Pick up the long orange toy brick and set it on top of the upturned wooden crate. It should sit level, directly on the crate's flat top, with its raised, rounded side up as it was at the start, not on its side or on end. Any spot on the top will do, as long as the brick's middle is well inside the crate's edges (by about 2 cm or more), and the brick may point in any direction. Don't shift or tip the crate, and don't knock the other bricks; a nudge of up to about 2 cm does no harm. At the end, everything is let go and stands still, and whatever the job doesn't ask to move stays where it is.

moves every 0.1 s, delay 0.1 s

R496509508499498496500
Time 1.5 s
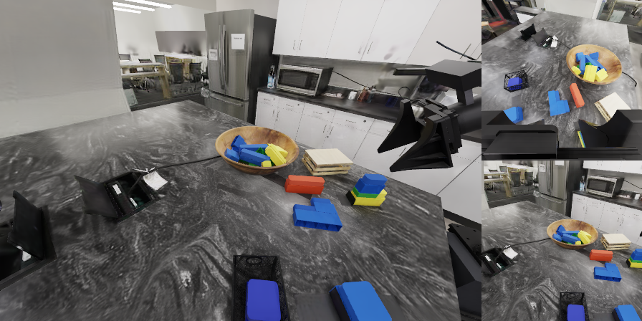C535 R586548326427563525531498595073

R493518516498496492500
R487533527497492486500
R485546532497488481500
R483552534496485479500
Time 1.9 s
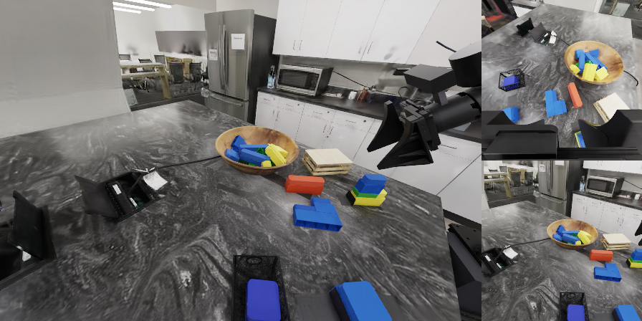C535 R582557336436574520528498596073

R482552534496483480500
R481551535496482481500
R481551535496482481500
R484545529497484484500
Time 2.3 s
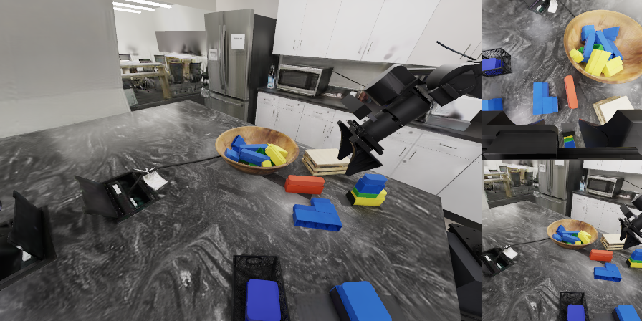C535 R577571347450586508516500599073

R487538523498487488500
R492526515499491493500
R494519511500494497500
R498515506500496498500
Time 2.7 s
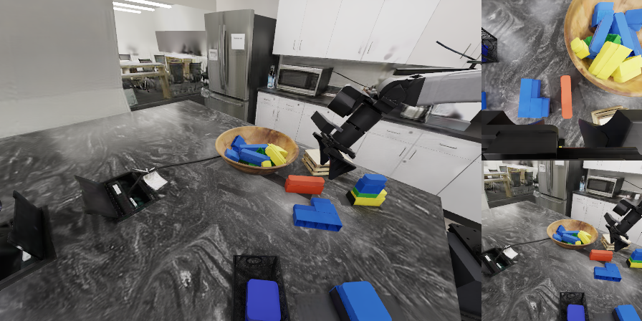C535 R574579353457590502507501600073

R499514505499497498500
R500513503499498498500
R500513503498498498500
R501512502498499498500
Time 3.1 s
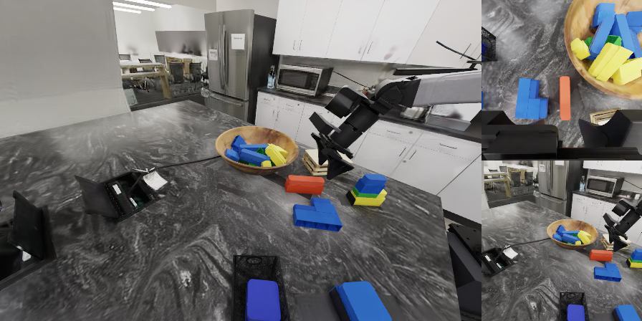C535 R573580353457590502506500600073

R501512502498499498500
R501512502498499497500
R501512502499499497500
R501510501
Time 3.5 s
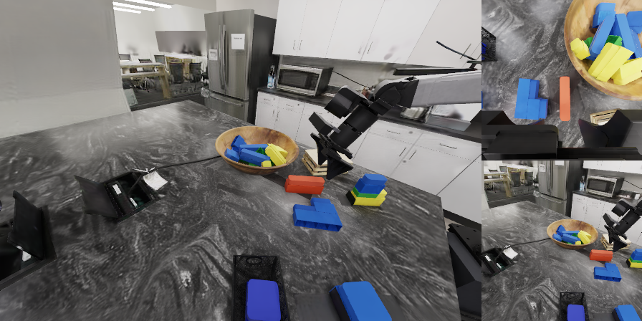C535 R573582354458591501505501600073

R501506500
R501503500
R501502500
R501502500
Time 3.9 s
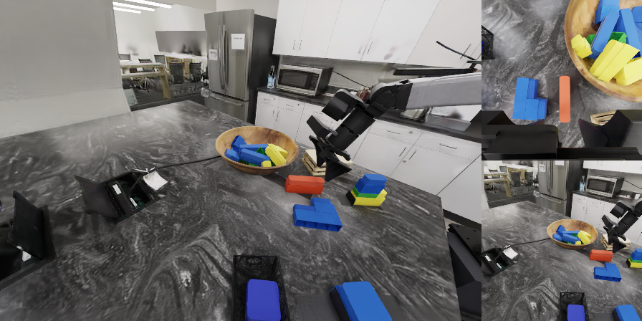C535 R573583354459591501505501600073

R501502500
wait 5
R493506502
R484512504
R476522506
R472527505
R480517502
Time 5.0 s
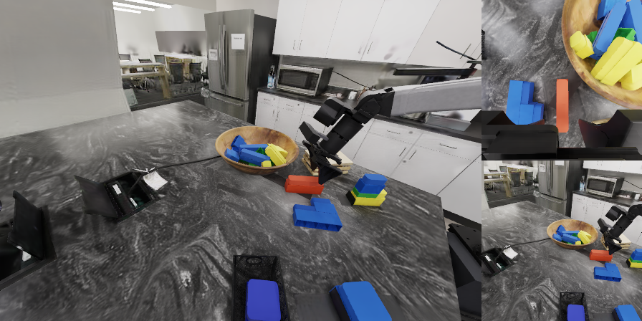C535 R569591357460591500505502600073

R484515498
R483514497
R484514497
R490516494
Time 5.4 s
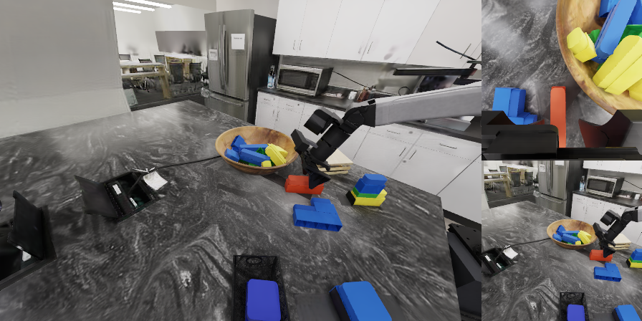C535 R565597358459591501505501600073

R494513493
R495510493
R498509492
R499509491
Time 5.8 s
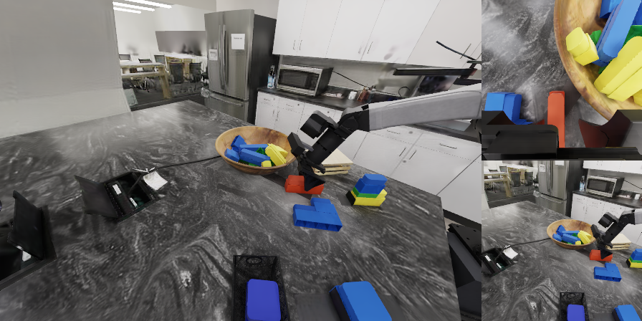C535 R563599359458591502505500600073

R500508491499501499479
R500507491499501499479
R501507490498500498492
R501505490498500498508
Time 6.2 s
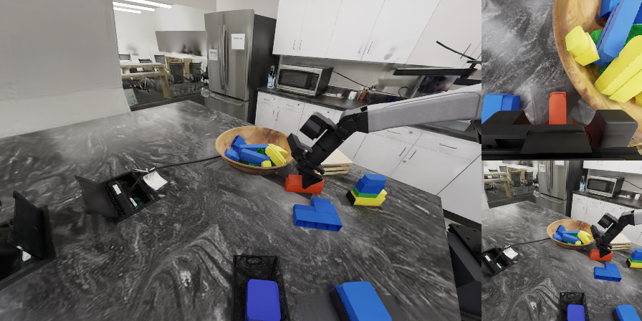C535 R562600359457590502505500600053

R501505492
R502504494
R502503497
R501502499
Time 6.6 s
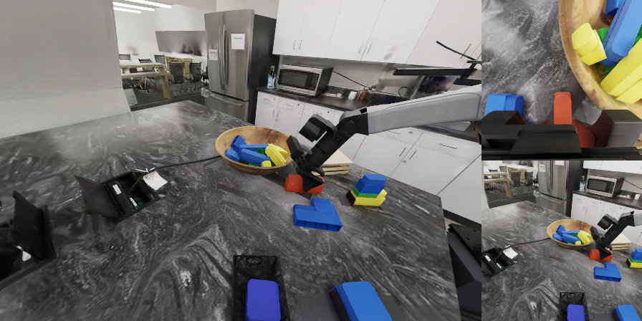C535 R562601357458591501505501600052

R501501500
R501501500500500499460
R501500500500500500460
R500499501501500500463
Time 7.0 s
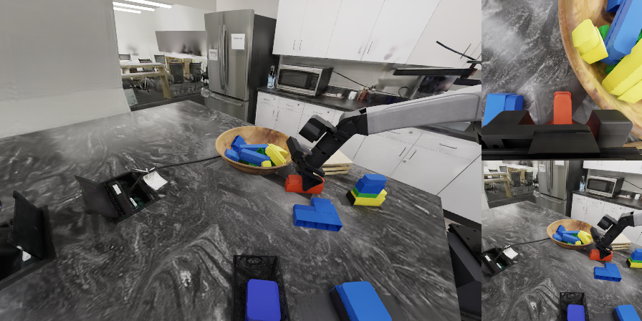C535 R563601356459591500505502600029

R500499501501500500472
R500499501501500500472
R499499501500500501473
R499492500
R499484500
R499468501
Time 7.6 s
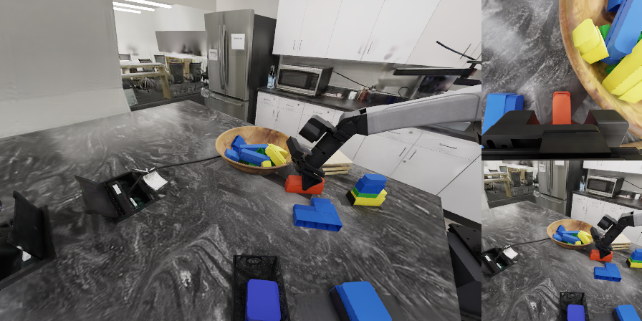C535 R563601356459591500505502600028

R497451502
R490439506503500505490
R485433509505500508490
R487443508505500508490
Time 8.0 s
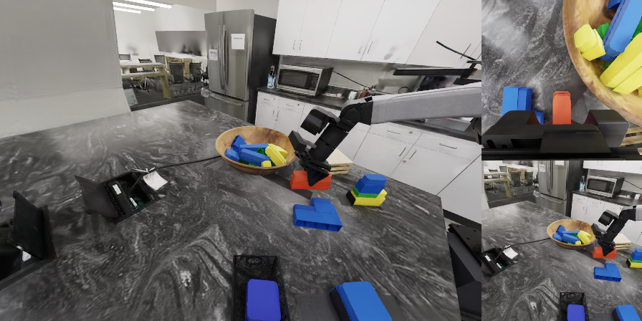C535 R565590355464593498506505600028

R489453506504500507490
R492467505503500505490
R492476505503500505490
R493484504503500505490
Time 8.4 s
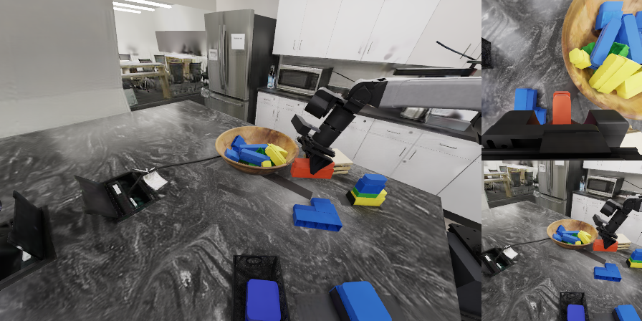C535 R563581356461592499506503600028

R495488503502500504490
R495488503502500503490
R495488502502500503490
R495489503502500503490
R496491502
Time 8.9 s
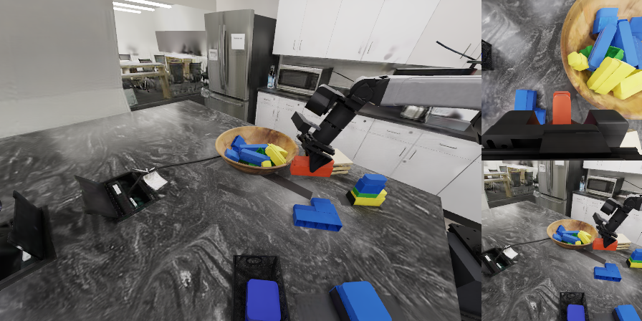C535 R563580357460592500506502600028

R498494501
R499496500
R500498499
R500498499
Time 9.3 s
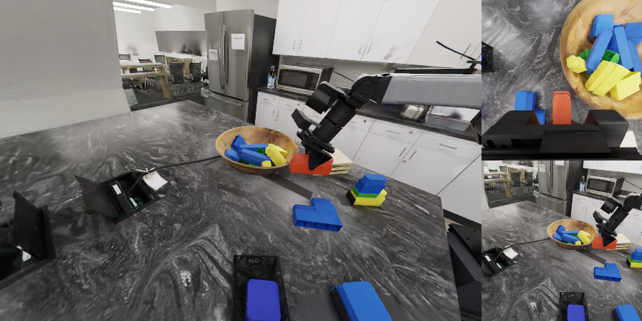C535 R562579357459591501505501600028

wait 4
R507492508
R514485515
R524479529
R532476543
R540478553501500503490
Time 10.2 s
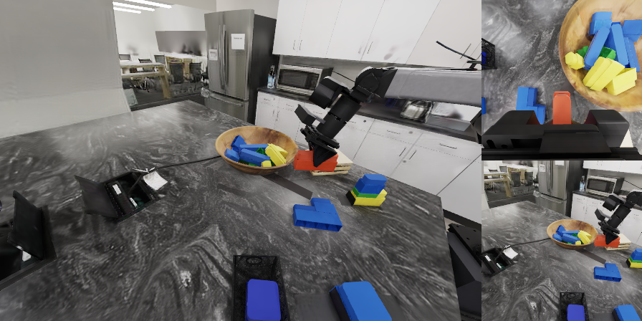C535 R569574361462592500507503600028

R542482556501499504490
R543491552501497503490
R542497551501496503490
R540510548500495502490
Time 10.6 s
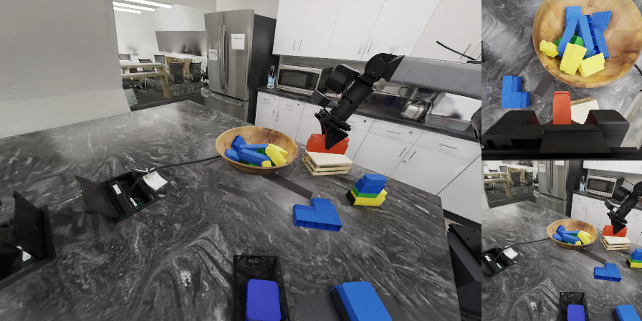C535 R584568379460592503511501599028

R539522548499495502490
R530539537498495501490
R522551526497495500490
R514552510496495499490
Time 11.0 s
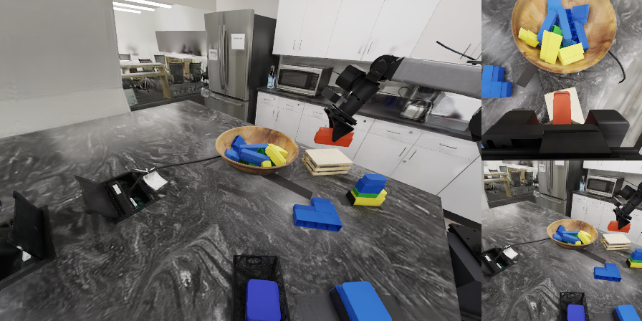C535 R596575394457590506510498599028

R509547500495496498490
R506535497496497499490
R505526497496498500490
R505520497496498500490
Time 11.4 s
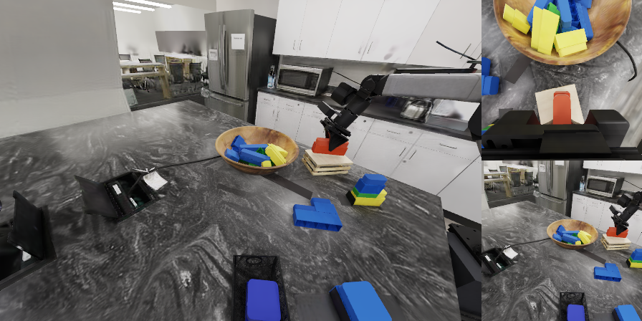C535 R597584394458591504508500600028

R504516497497498500490
R504514497497498500490
R505514497497499500490
R505512497497499500490
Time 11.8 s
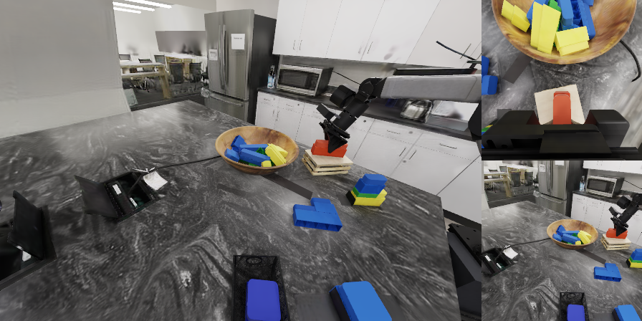C535 R596585394458591504508499600028

R505512497497499500490
R505511497497499500490
R504508498
R504506499
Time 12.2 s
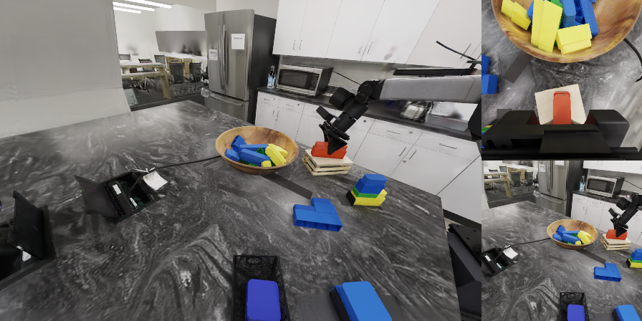C535 R597586393458591502507501600028

R504506499
R504505499498500500540
R504504499498500500540
R503503499498500499540
R501499501500500500522
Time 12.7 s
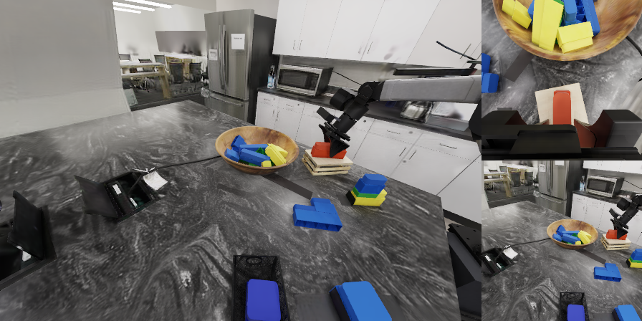C535 R598587393458591501507502600072

R499497500
R499496501
R501487501
R503480501
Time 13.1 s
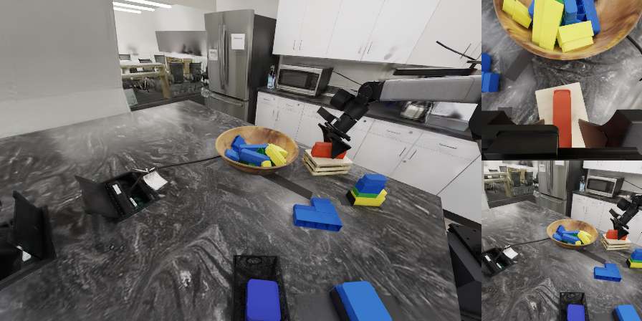C535 R599587391459591498507505600072

R506462504503500501500
R508447509507500504500
R511443510509500505500
R514442509509500505500
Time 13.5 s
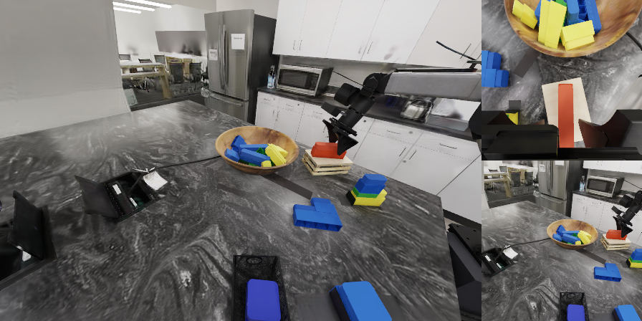C535 R602579391459591497507506600072

R511446507509500505500
R507451507509500505500
R503464505508499504500
R500474504507499504500
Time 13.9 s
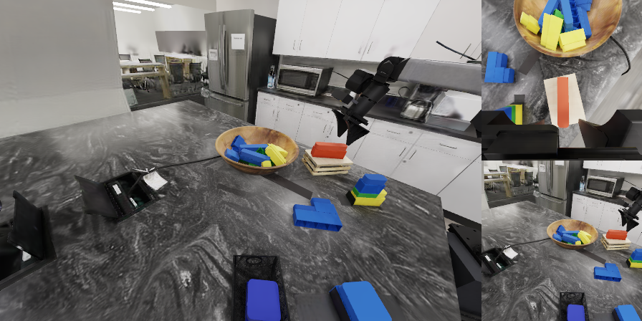C535 R606570392458591500507503600072

R499479503506500503500
R499480502505500503500
R499480502505500503500
R499480502505500503500
R499481502505500502500
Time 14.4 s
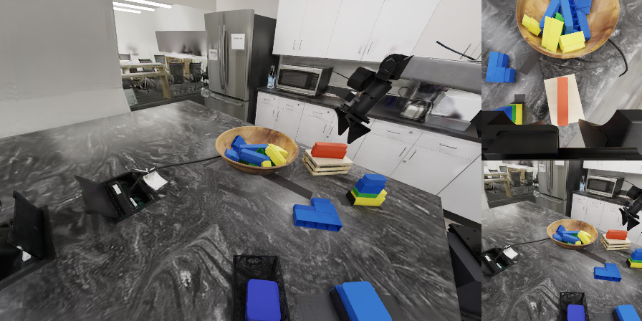C535 R606568392457590501506502600072

R499485502504500502500
R500492501
hold
R500503500
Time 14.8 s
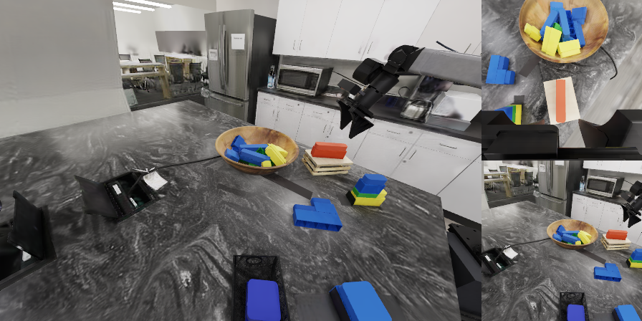C535 R606564393455589505506498600072

R500504500
R500504501
R500504501
R500504501
R500504501
R500503501
R500504501
R500503501
R500504501
R500503501
R500503500
R500503501
R500503500
R500503500
R500503500
R500503500
R500502500
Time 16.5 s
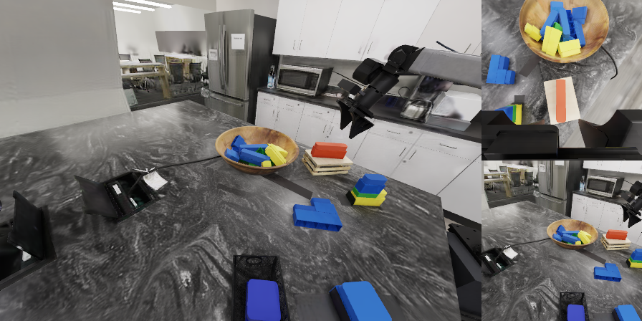C535 R606564393455589504506498600072

hold
hold
hold
hold
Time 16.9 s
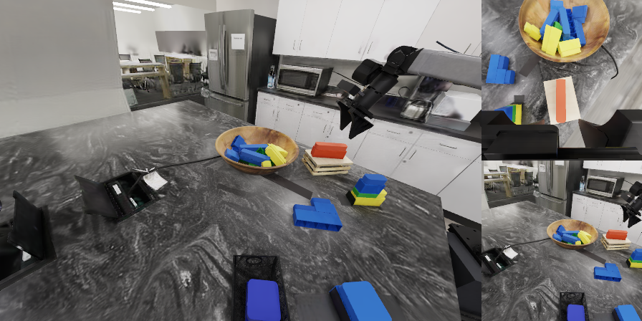C535 R606564393455589504506498600072

hold
hold
hold
hold
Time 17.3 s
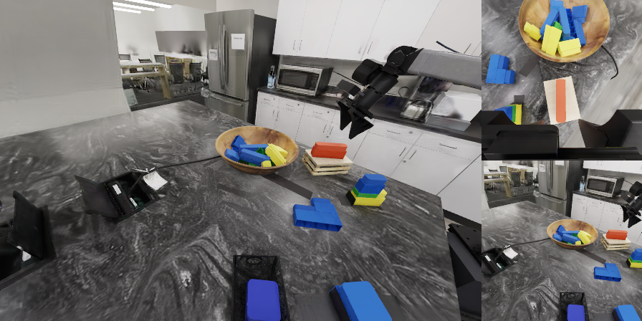C535 R606564393455589504506498600072

hold
hold
hold
hold
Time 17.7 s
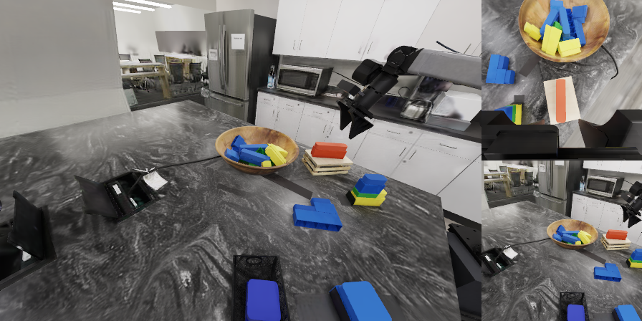C535 R606564393455589504506498600072

hold
hold
